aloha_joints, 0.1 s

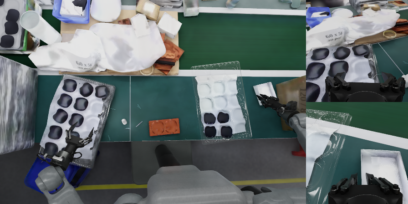R joints 31 -2 -107 76 76 -5 -24, 417 -604 29, 56 15 -82, 27 -96 0, 23. L joints 108 -61 -87 -115 -19 28 60, 289 460 188, 74 -29 -61, -37 -93 -1, 89. Camera 322 153 1128, 8 -6 -100, -5 -100 5
[1.890, -1.062, -1.525, -2.007, -0.323, 0.485, 1.046, 1.00, 0.538, -0.031, -1.874, 1.325, 1.323, -0.085, -0.421, 0.25]

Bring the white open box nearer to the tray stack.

[1.890, -1.062, -1.525, -2.007, -0.323, 0.485, 1.046, 1.00, 0.521, 0.010, -1.895, 1.297, 1.356, -0.072, -0.421, 0.02]
